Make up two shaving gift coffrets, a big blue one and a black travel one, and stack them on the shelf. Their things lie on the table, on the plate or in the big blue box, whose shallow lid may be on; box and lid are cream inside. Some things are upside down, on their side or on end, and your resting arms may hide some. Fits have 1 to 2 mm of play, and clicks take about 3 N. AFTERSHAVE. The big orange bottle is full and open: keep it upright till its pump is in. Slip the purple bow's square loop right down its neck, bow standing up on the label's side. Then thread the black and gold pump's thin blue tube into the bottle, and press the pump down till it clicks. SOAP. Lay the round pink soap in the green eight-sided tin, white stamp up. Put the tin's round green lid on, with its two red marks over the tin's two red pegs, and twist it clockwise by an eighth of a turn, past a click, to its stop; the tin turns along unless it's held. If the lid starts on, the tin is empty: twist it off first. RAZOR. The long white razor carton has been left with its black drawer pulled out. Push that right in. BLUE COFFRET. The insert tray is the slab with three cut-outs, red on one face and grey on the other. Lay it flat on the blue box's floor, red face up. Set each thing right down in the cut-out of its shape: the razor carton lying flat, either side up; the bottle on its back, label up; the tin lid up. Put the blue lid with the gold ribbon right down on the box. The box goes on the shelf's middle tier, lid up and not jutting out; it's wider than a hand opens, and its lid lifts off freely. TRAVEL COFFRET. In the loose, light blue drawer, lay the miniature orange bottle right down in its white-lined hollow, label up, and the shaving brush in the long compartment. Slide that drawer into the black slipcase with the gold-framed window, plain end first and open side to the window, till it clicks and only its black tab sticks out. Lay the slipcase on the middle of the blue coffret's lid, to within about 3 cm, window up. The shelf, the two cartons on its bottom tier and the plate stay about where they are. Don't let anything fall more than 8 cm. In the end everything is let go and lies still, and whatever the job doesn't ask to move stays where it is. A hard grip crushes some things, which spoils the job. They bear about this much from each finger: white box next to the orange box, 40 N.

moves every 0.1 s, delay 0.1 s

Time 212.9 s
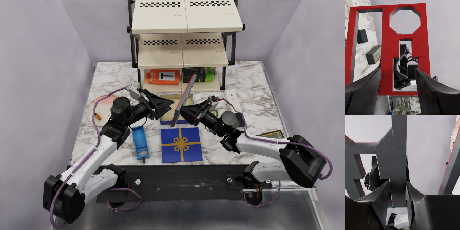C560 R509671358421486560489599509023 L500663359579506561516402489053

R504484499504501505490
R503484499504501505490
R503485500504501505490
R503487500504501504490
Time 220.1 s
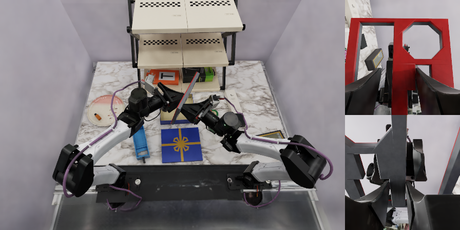C560 R510667358423481561485598513023 L514667369581507558517402489053

L502490501
L500492501
L500495500
L500498500
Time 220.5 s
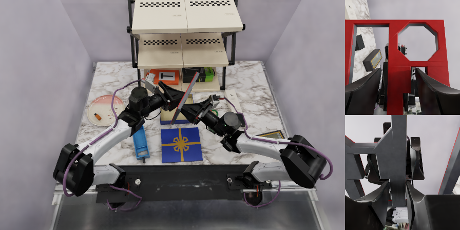C560 R510666358423480561485598513023 L514665369581506558516402488053

hold
hold
L500499499500501500467
L500499499500501500467
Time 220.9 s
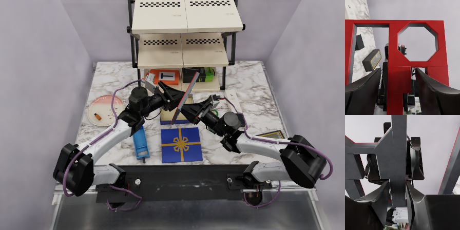C560 R510666358423480561485598513023 L514664369581506558515402488049

L500499499500501500476
L499500500500501501486
L499500500500500501486
L499500500500500501486
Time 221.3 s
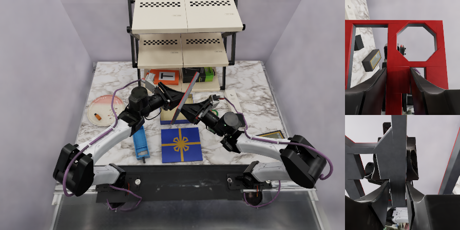C560 R510666358423480561485598513023 L514664369581506558515402488035

hold
hold
hold
hold
R500501500500500500514
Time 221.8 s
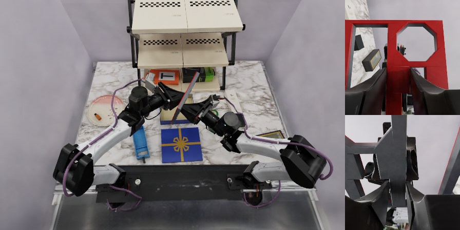C560 R510666358423480561485598513023 L514664369581506558516402488035

R500501500500500500509
R500501500500500500508
R500502500
R500503500 L500498500
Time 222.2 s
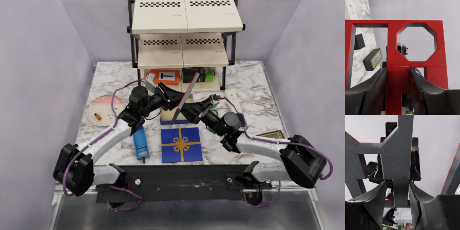C560 R510666358423479561484598514032 L514665369581507558516402489035

R500503500 L500498500
R499503500 L500498500
R499503499 L500498499
R505507496498500498500 L500498499
R510511493498500497500 L501498499
R518527485495498489500 L501502496507506504490
R524544476493496482500 L501505494513511508490
R532547480493496474500 L497513502521518516490
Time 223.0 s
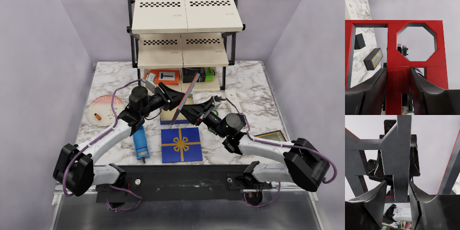C560 R512667355422481560486598513032 L515665369582507556518403486035

R535548487493496469500 L493520512528522522490
R540546496493497463500 L488530524532524528490
R542545498493497460500 L486541526533526531490
R546538499494497457500 L485548524533528532490
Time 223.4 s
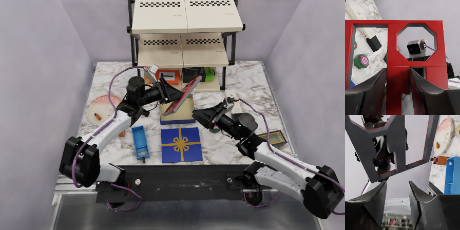C560 R525671354421498562508599514032 L512667375589510545531415457035

R551535498495496456500 L483551523532528532490
R560537500495497451500 L482553523532528532490
R568539502495499448500 L481554522531528531490
R575537505494500446500 L481557523531528531490
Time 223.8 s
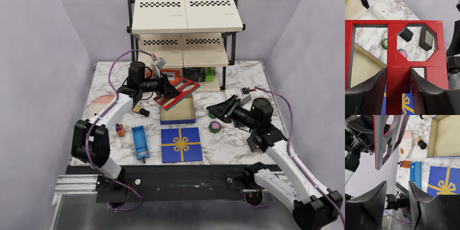C560 R543672359430525567546588515032 L507677386592526531540448424035

R580536508494502444500 L480560524531528532490
R583535510493503444500 L480564526531527532490
R585532511494504444500 L480566528532527533490
R579529510494505447500 L484565526527522529490
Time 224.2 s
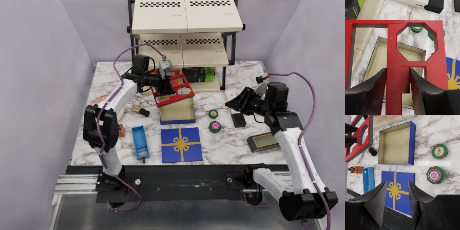C560 R566676367456553573583555511032 L503689398588543521528490404035

R574526510494505451500 L488563523522518525490
R560523506494504460500 L496553509512512517490
R550520504494504467500 L503542497505507511490
R535516501494503477500 L507532487500503507490
